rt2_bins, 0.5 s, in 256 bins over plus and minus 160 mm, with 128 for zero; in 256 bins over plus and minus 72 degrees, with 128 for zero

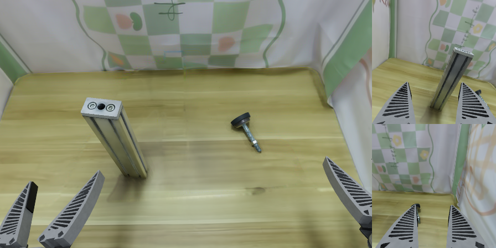R 381 -240 236, 93 5 -37, 6 -100 1, 78. L 359 251 232, 93 -7 -37, 3 -96 26, 119. Camera 232 47 637, 51 0 -86, -2 -100 -1

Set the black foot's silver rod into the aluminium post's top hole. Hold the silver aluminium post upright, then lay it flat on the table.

0 158 148 92 126 136 136 86 140 119 122 137 125 107 2
